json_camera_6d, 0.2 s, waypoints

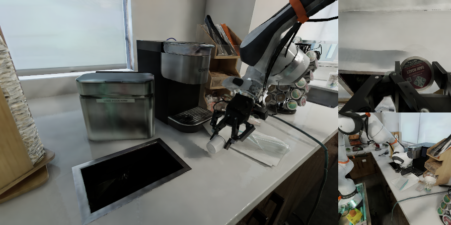R 161 96 523, -52 85 -3, 63 36 -69, 50. Camera 351, 4 -90 -43
{"arm": {"position": [0.161, 0.096, 0.523], "rotation": [0.574, 0.378, 0.726, 0.633, 0.358, -0.687], "gripper": 0.050}}

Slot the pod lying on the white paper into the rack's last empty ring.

{"arm": {"position": [0.188, 0.028, 0.496], "rotation": [0.753, 0.276, 0.597, 0.484, 0.383, -0.787], "gripper": 0.010}}
